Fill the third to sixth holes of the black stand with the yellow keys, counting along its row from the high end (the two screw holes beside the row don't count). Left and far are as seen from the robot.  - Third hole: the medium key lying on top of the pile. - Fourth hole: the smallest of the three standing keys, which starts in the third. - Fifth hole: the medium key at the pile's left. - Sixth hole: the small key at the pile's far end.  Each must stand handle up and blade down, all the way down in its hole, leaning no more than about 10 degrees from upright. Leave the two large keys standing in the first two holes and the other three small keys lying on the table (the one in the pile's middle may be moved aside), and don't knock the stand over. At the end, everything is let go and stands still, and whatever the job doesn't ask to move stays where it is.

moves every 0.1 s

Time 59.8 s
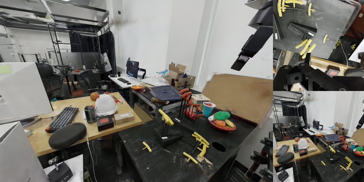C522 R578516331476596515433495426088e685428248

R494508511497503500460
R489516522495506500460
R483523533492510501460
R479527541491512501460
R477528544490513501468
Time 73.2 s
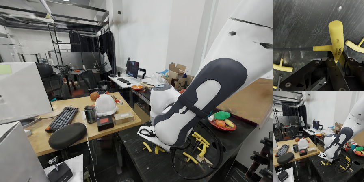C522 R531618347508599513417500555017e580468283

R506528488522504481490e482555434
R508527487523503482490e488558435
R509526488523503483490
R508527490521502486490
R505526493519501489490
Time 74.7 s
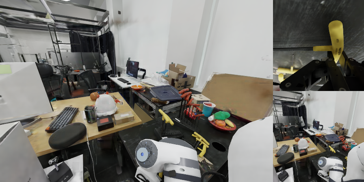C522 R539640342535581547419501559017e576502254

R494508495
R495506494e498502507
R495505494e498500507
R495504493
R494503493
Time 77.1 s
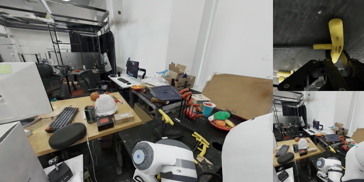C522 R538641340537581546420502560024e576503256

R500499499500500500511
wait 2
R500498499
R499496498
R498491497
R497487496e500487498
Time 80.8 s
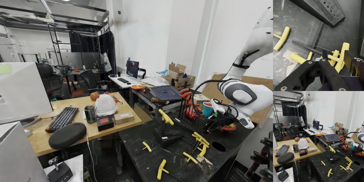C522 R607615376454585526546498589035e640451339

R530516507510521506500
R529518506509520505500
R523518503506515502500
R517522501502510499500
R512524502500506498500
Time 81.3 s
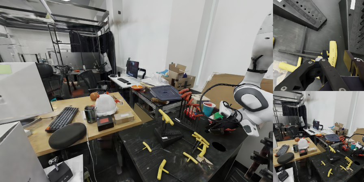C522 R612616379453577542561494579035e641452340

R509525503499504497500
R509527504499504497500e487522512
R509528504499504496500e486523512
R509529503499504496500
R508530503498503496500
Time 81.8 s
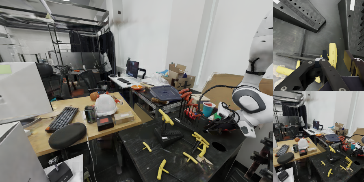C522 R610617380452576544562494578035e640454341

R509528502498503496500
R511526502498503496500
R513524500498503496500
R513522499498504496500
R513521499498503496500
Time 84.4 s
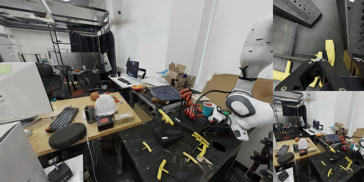C522 R611627385456578545563491577035e636462345

R490522503
R491520503
R491519503
R491519503
R491519503
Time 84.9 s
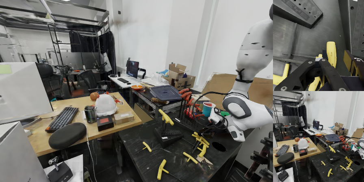C522 R609630387456578545563491578035e635466346

R493517502
R494515500
R495513499e493512503
R495512499
R496511499
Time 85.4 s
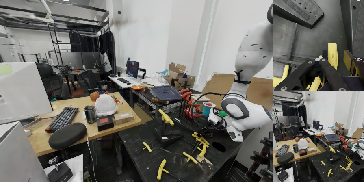C522 R608632387455578544562491578035e634467347

R497511500
R499510500
R500508500
R500505500
hold
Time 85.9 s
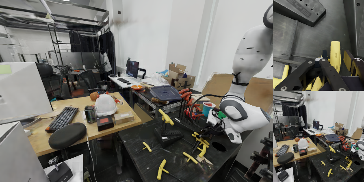C522 R607635387455578543562492578035e633470348

hold
R500497500
R500497500
R500497500
R500497499
R500497499
R500497499
R500497499
R500497499
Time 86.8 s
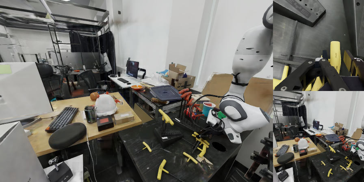C522 R607635387456578543562492578035e633470348

R500497499500500500465
R500497499500500500465
R500498499500500500467
R500498499500500500477
R500498499500500500483
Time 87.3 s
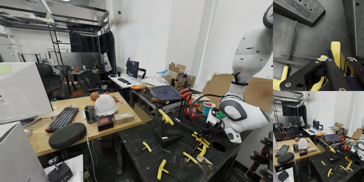C522 R607635387456579543562492578017e633470348

R499498499500500500483
R499499499500500500483
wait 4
R500488499
R500477497
R496471493500496500490
R492469489499492500490
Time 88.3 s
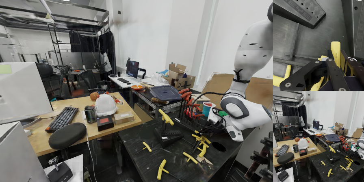C522 R607631386456579543562492578017e633466346

R484476484499485499490
R478483480498480498490
R474491477498476498490
R472496477498475498490
R472499477498474498490
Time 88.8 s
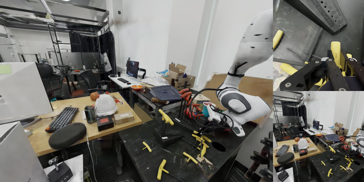C522 R600625378448581527536492593017e632460342

R472501477499474497490
R472502478499474497490
R471503479499475498490
R470503480499475498490
R470504480499475498490e483505496
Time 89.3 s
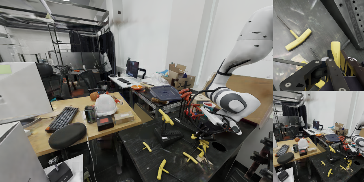C522 R590624368445583507503493600017e628459340

R470505479500474498490e481505495
R469506478500474498490
R469506476500474498490
R469507475500474498490
R469508474501474498490
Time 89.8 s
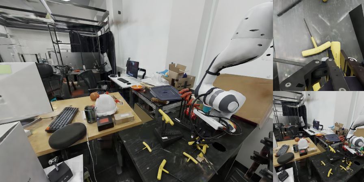C522 R581624359448585490471494595017e621459337

R469508473502475498490
R469509472502475499490
R469509470502474499490
R469509470502474500490
R468510470503474500490
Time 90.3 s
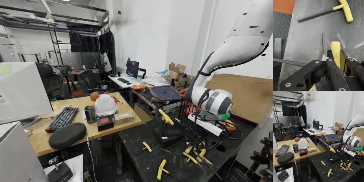C522 R570624346457587475437491578017e613459332

R467510470503475500490
R467511470503475500490
R465512472503474501490
R465513474503474501490
R463514479503474501490
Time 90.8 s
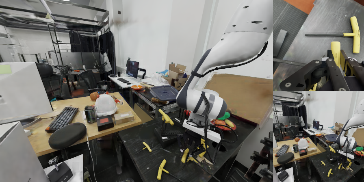C522 R559623335467588466415487551017e605459325

R462515482502475500490
R461515488502475500490
R461516491501474499490
R460516495500474498490
R460517498499474497490
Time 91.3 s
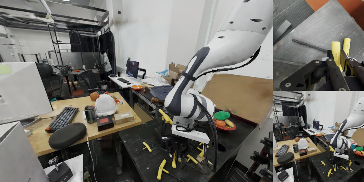C522 R544623330480590462403486519017e597463318

R461518501499474496490
R462519504500474495490
R464520508500474494490
R465522510501474493490
R468524513502475492490
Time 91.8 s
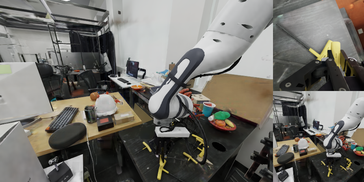C522 R530623331495592462401490488017e589469311

R471526514503475492490
R474527514505475491490
R477527513507475491490
R483531511507478491490
R487535508506482492490
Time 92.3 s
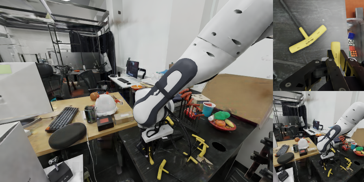C522 R518627335513596473410500457017e582481305

R495538506503488493490
R502537505501493494490
R506534505499496495490
R508530505498498496490
R508525504498498496490
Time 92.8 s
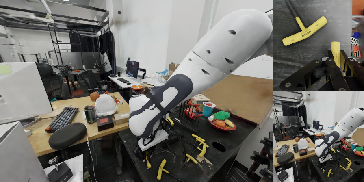C522 R516635336517596478413504451017e579491303

R507523502498498496490
R507523501497498496490
R508523500497499496490
R509522500497499496490
R509519501497499496490
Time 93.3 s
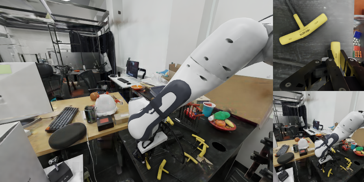C522 R516638336517596479413505450017e579494303

R509517501497499497490
R509515501497499497490
R510514500497499497490
R510514500497499497490
R510514500497499497490
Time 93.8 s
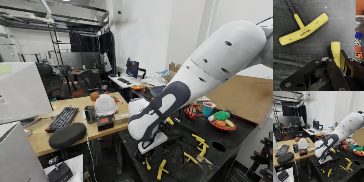C522 R516639337518596478413505450017e579495304

R508512500498499497490
R504508501
R500504500
hold
R498498500
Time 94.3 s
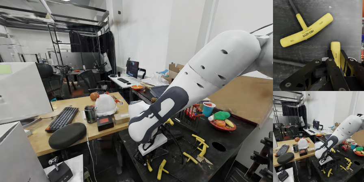C522 R518642337521595477414506450017e579499305

R500498500
hold
R502499499
R502499499
R502499499
R502499499
R502499499
R502499499
R502499499500500500518
R502498500500500500518
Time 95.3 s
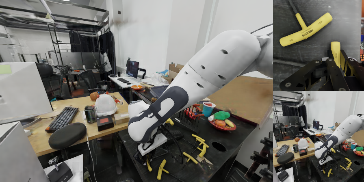C522 R518642337521595477414506450021e579499305

R501498500500500500518
R501498500500500500511
R500497499
R500497499
R500495499
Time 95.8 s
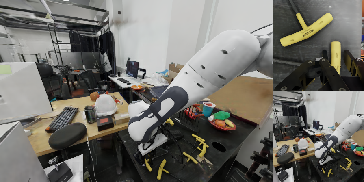C522 R518642337521595477414506450035e579499305

R500493500
R499489500
R499486501
R496477502504501500500
R494470503509502499500
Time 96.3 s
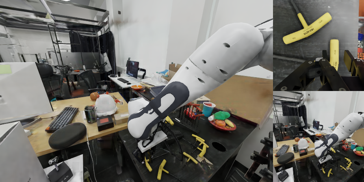C522 R517637338520595478414507450035e579495303

R490470502516504499500
R487474500522507500500
R488482498526508501500
R491489497528508502500
R494494499528508504500
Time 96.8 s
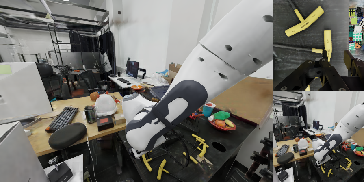C522 R512629339519598500411517457035e576487291

R496497501527508507500
R499498503526507510500
R501499504526506512500
R503501505525505514500
R504503506525504515500
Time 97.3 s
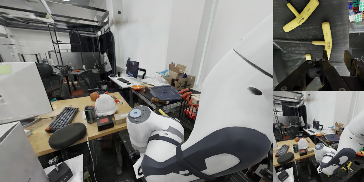C522 R511628339508594533406518471035e575486269

R505507507524502517500
R506509508523501519500e504535450
R503512508517500516500e503536464
R501513509512500512500
R496513509508500509500
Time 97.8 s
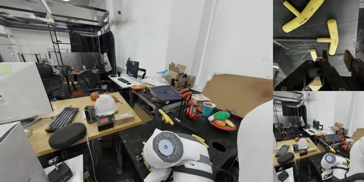C522 R515630341493584553404508474035e577494254

R493512509506500508500
R492512508505500508500
R492513506504500507500
R491512503503500506500
R491510501502500505500
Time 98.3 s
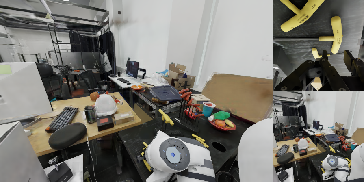C522 R516632344489581557403505475035e577499253

R490508499502500504500
R489507499501500504500
R489507499501500504500
R490508499501500504500
R491508499501500503500
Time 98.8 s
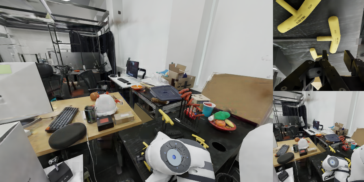C522 R515632344488581558403503475035e577501252

R494507499
R496505500
R497501501
hold
R500498501
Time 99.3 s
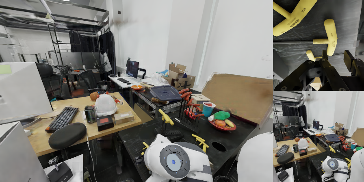C522 R513634344486580559403502475035e577504252

hold
R502499499
R502500499
R502500499
R502499499
R502500499
R502500499
R501506503
R501511507498501500500
R500515509
R499515508
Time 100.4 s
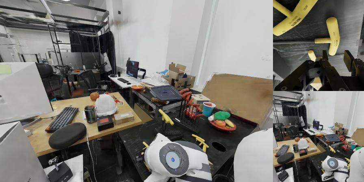C522 R514635346487580559403501476035e577504253

R496516508
R495516506
R494516505
R494516505
R495516505
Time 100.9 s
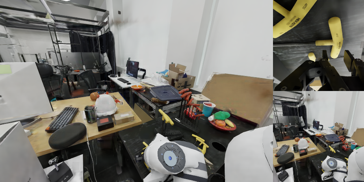C522 R514638348487580558403501477035e576507256

R495516505
R495514504
R495512503
R495510501
R496508500
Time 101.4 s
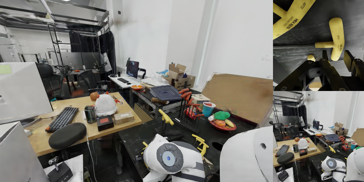C522 R513640349487580558403501476035e576509257

R496507500
R497507500
R498507500
R499505500
R499503500
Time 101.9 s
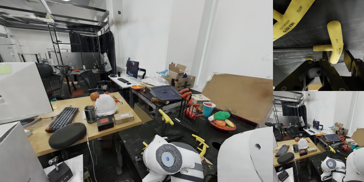C522 R512642349486581558403500476035e576510258

hold
hold
hold
hold
hold
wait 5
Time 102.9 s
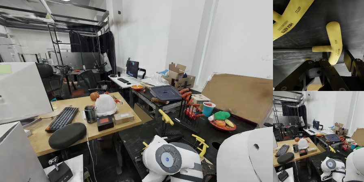C522 R512642349486581558403501475035e576511258

R501499500500500500465
R501499500500500500465
R501499500500500500468
R501499500500500500477
R501499500500500500483
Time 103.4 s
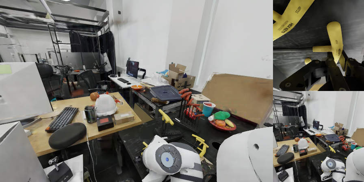C522 R512642349486581558403501475017e576510258

R501499500500500500483
R501499500500500500483
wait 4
R501487500
R501476500
R503461503497503500490
R504449505494505500490
R510438511489509500490
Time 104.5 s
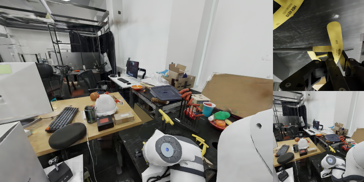C522 R513633351487581557402499479017e576501260

R517432515484513500490
R523430515479515501490
R525429514476515502490
R527430512475514505490
R528431510475513507490
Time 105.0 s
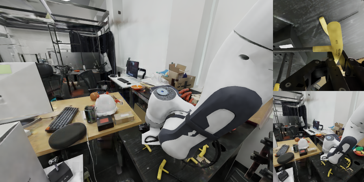C522 R520609362495592540400494499017e580472278

R531435509476512510490
R533438509476512512490
R535445510477511514490
R535449511479511516490
R535457513481510518490
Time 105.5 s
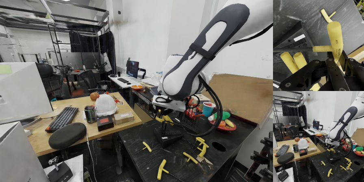C522 R531588372484597516403481518017e598448300

R534464514483510520490
R533474515486510521490
R532481517489510522490
R529490517491510522490
R527496518493510521490
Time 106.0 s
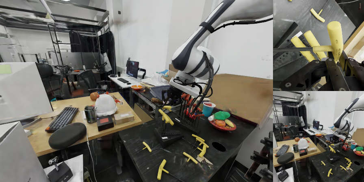C522 R542578380461592505413461532017e616439313

R523502518495510521490
R521506518496510521490
R518510518498511522490e530511532
R516515520499512523490e527515533
R515521520500513523490
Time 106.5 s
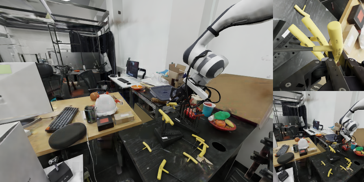C522 R552577389435576510434438543017e630440324

R514526521501513523490
R511529520503514523490
R509530520504514523490
R508532519504515522490
R509534518505515521490
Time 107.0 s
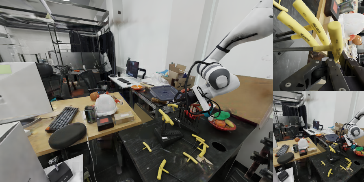C522 R556582396419554522460421546017e637445333

R508535517505516521490
R508536516505516520490
R506532512503512514490
R504532511502510510490
R501529512501509507490
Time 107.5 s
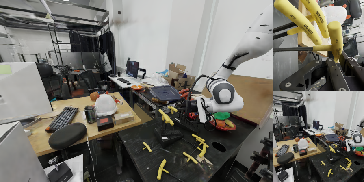C522 R558588399412531536486411543017e642457344

R499527513501508506490
R499525511499507504490
R500525510498506502490
R500525510498505500490
R499525510498504500490
